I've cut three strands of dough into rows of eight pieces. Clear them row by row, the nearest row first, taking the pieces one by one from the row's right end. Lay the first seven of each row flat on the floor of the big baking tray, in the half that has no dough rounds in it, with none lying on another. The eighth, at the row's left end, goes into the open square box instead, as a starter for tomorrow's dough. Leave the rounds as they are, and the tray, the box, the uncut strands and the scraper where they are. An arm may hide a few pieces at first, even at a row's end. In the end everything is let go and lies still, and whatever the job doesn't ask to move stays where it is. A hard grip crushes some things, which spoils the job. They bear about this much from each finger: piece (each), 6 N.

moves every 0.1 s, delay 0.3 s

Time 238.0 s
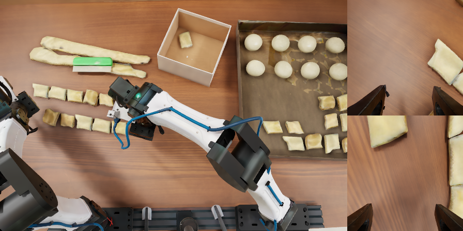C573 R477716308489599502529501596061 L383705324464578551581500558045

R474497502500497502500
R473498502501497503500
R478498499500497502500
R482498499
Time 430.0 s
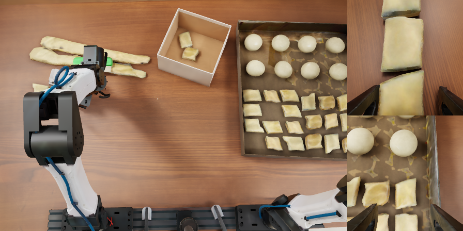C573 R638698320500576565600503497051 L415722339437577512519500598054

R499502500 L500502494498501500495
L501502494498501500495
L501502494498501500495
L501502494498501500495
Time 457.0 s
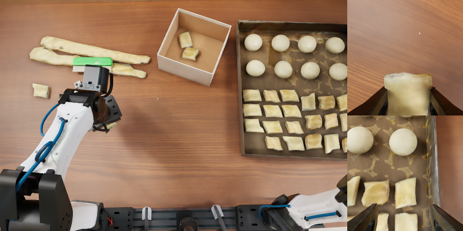C573 R638698320500576565600503497052 L450705313495598518592497539036

L529512476494519499500
L529511477494519500500
L533511476494521500500
L528511478494518500500
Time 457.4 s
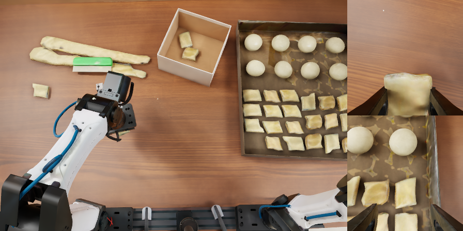C573 R638698320500576565600503497052 L462705308499598519598497519035

L529510480494519500500
L532509481494521501500
L528509484495519501500
L532507488495519500500
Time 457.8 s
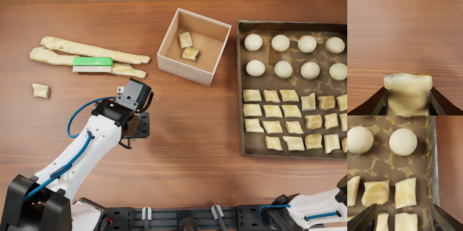C573 R638698320500576565600503497052 L472704304502598518600498500035

L536507489495521501500
L531508490495518501500
L532509490495520501500
L536508490495521501500
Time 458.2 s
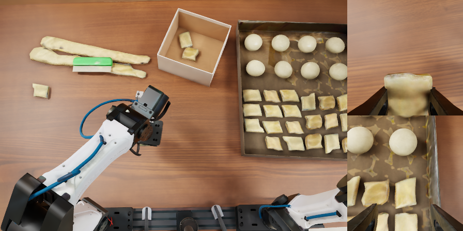C573 R638698320500576565600503497052 L482704299505598517598499480035

L532508491495519501500
L533509491495520502500
L536509491495522502500
L531510493496519502500
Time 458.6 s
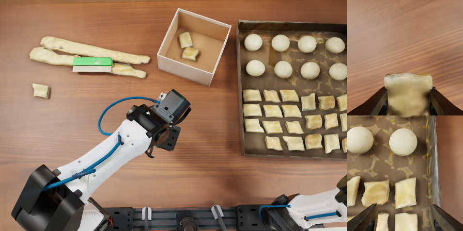C573 R638698320500576565600503497052 L493703297507598516592499461035

L532510492496520502500
L536510493495522502500
L532510493495520502500
L534511493495521502500
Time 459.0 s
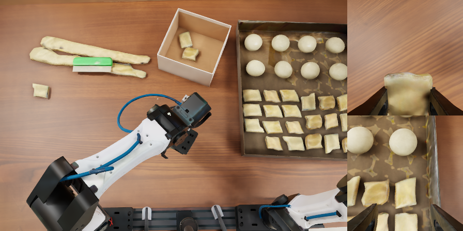C573 R638698320500576565600503497052 L504702295509599514583500445035

L537511493495522502500
L533512494495520502500
L534513494495521502500
L537512495495523503500
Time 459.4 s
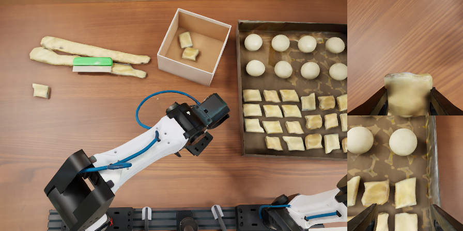C573 R638698320500576565600503497052 L517700294511599512569501428035

L533513495496520502500
L535514494496522502500
L537514495495523502500
L534514497495521502500
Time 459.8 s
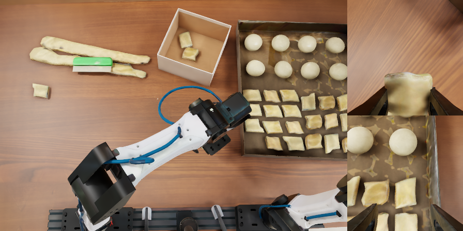C573 R638698320500576565600503497052 L526700294512599510556502417035

L535516496495522502500
L538516497495523503500
L535517497496521502500
L537520497496522502500
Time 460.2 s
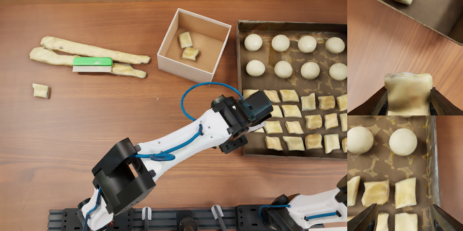C573 R638698320500576565600503497052 L537698294513599508539502408035

L538521498495523503500
L533521499496520502500
L529526497495518501500
L526526497495516502500
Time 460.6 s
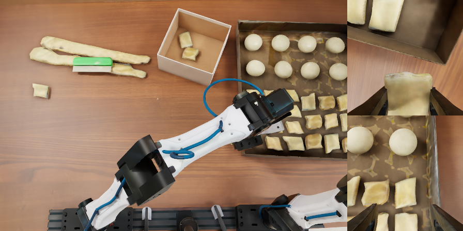C573 R638698320500576565600503497052 L548697294513599505521503402035

L525528498495513501500
L522533497495511502500
L517537495495508502500
L519540496496506500500
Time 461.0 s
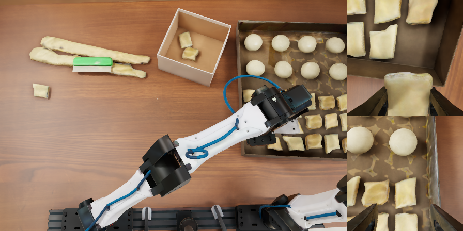C573 R638698320500576565600503497052 L559698296514599504505503400035

L508550492494505504500
L500556490492504507500
L496555489492503508500
L486543484492503508500
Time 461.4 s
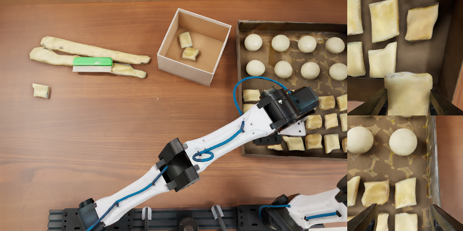C573 R638698320500576565600503497052 L563703296514599503501503400035

L483522481493503505500
L486502483495503502500
L492500487496502500500
L495509490496501500500
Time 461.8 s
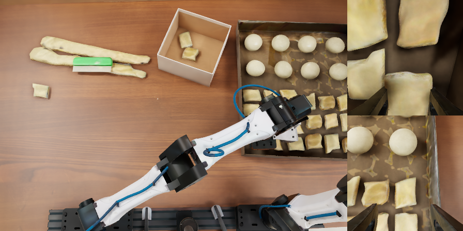C573 R638698320500576565600503497052 L562717295508600500499500400036

L495514492496501501500
L497516493496501501500
L499517494496501500500
L498518494496501501500
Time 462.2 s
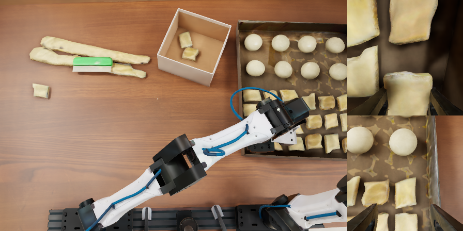C573 R638698320500576565600503497052 L561715294510599501498501400036

L497518493495501501500
L499514495496501500500
L501513497496501500500
L501511497496501500500
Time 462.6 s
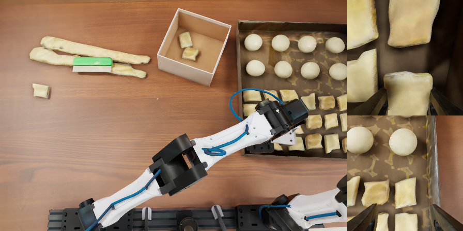C573 R638698320500576565600503497052 L562717294511599501498501400036

L501511497496501500500
L501511497496501500500
L500511497496501500500
L500512497496501500500
L500512497496500500500
L499511497
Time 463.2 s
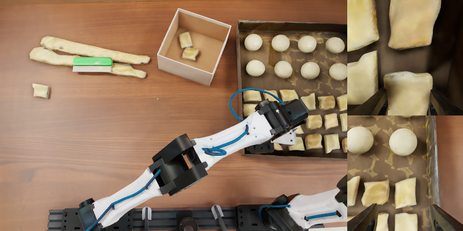C573 R638698320500576565600503497052 L562717294511599501498502400036

L499511498
L498511498
L497510499
L497507500
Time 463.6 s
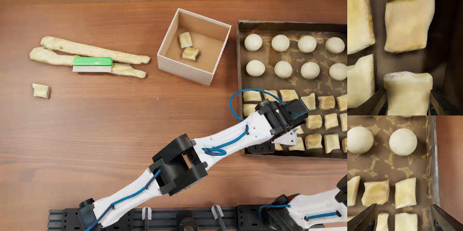C573 R638698320500576565600503497052 L563717293513599499497499400036

L498504500
L498502500
L497502500
L497502500
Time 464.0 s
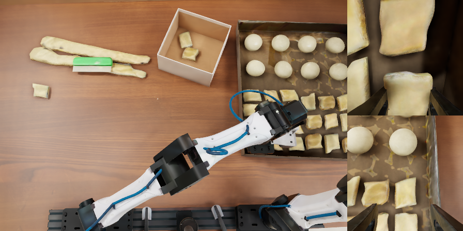C573 R638698320500576565600503497052 L563719293512599498497498400036

hold
hold
hold
hold
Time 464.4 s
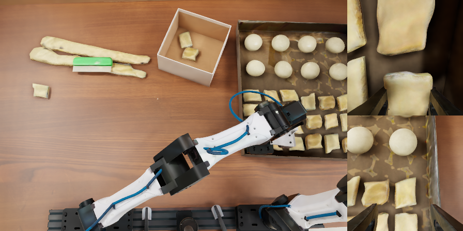C573 R638698320500576565600503497052 L562720292511599497497498400036

hold
L501498501
L501498500
L501498500501500500509
L501498500501500500509
L502492501501500499505
L502486501502500498500
L503477501503500496500
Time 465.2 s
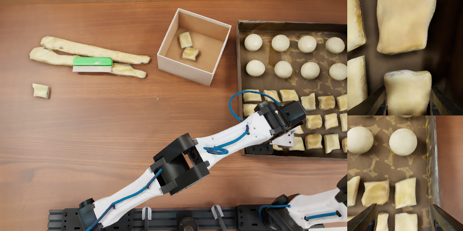C573 R638698320500576565600503497052 L562720292511599497497498400041

L503468501503500495500
L503459501504500494500
L503451502504500493500
L499448502504500494500
L496447503503499494500
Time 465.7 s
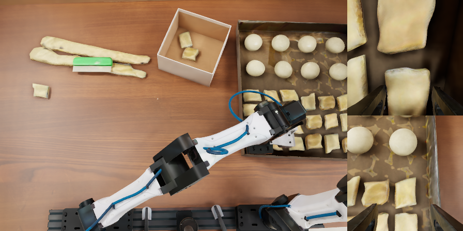C573 R638698320500576565600503497052 L562719292512599498497498400044

L494449506504496494500
L492449509504494493500
L486454510504491493500
L479461508503488494500
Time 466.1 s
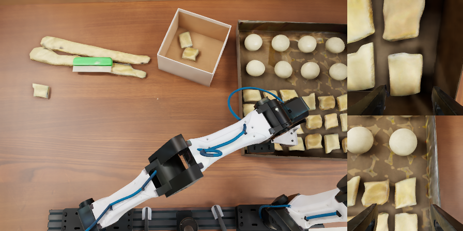C573 R638698320500576565600503497052 L560711292513599498498499400044

L472473509502484495500
L468480510502481495500
L462485511502478495500
L459487512502476495500
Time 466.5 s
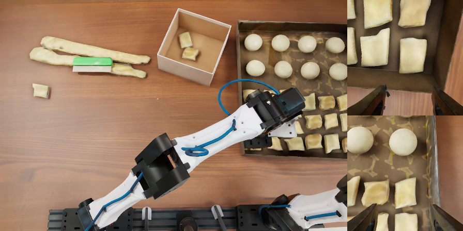C573 R638698320500576565600503497052 L556701295518598501505501400044

L457488512502475495500
L457489512503474495500
L457490512503474495500
L456491512503474495500
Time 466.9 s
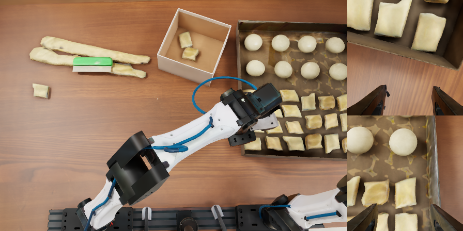C573 R638698320500576565600503497052 L544700298522597506524501403044

L456492513503474495500
L456492513504474496500
L456493513504473496500
L456494513505473496500
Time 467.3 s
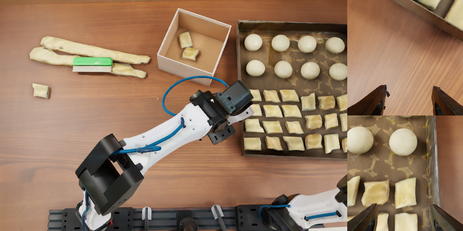C573 R638698320500576565600503497052 L530701302523596513547501412044

L466493511504478497500
L465493510504479497500
L463494512505478496500
L466494510505480497500
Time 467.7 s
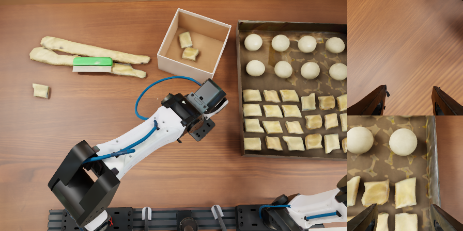C573 R638698320500576565600503497052 L516701306522595521568501426044

L465494511505479498500
L463495511506478498500
L466496510505480498500
L464495511506479498500
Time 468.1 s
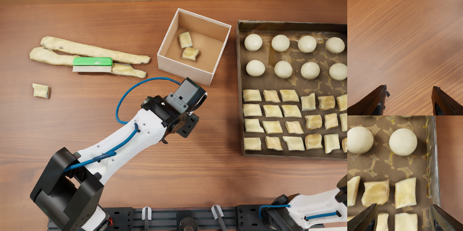C573 R638698320500576565600503497052 L506702309519594528580501441044

L462496512506478498500
L466496509505480499500
L464496510506479499500
L461496511507478499500
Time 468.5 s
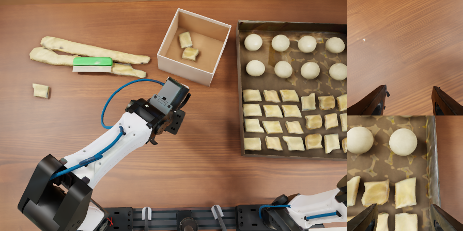C573 R638698320500576565600503497052 L495703313515593534590501457044

L464495509506480499500
L463495510506479500500
L461496511506478499500
L465497509506481500500
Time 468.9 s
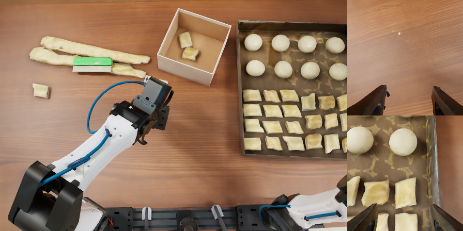C573 R638698320500576565600503497052 L484704316508591540597502476044

L463497509506480500500
L461497510506478501500
L465496508506480501500
L463496508506479501500
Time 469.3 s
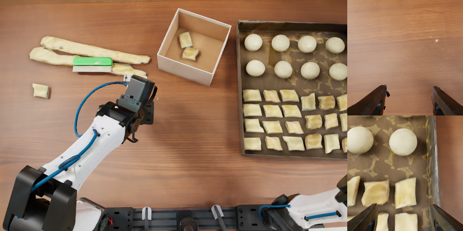C573 R638698320500576565600503497052 L473705319501590544600501495044

L459497509506478501500
L464496508506481501500
L463498507506480502500
L460500507505478503500
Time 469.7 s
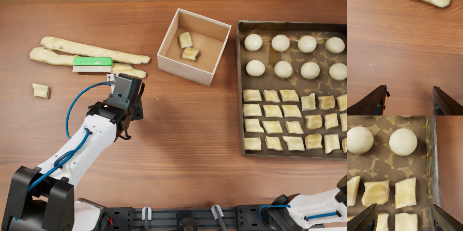C573 R638698320500576565600503497052 L462706323492588547599502514044

L464500506504480503500
L462503506504479503500
L459503509504478503500
L464503507503480503500
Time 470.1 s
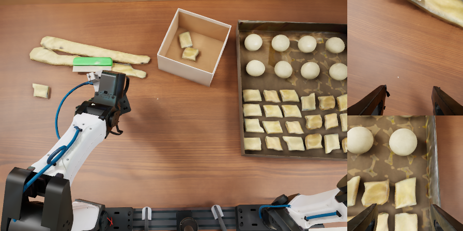C573 R638698320500576565600503497052 L451705326482586549594501533044

L463501508504480504516
L460497513506478504516
L466495512506481504507
L465493515506480504500
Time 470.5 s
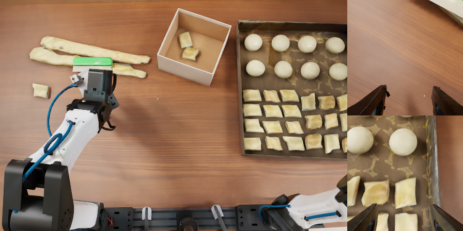C573 R638698320500576565600503497052 L440708328471585545586502551048

L462492517507479504500
L454492519507476505500
L452493517507474506500
L452493518507474507500
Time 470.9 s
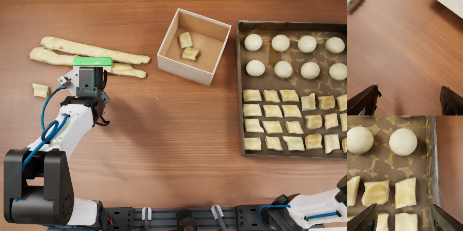C573 R638698320500576565600503497052 L430710330462583540576503565059

L452493516507474507500
L451494515506474507500
L451494513505473507500
L453494512505474507500
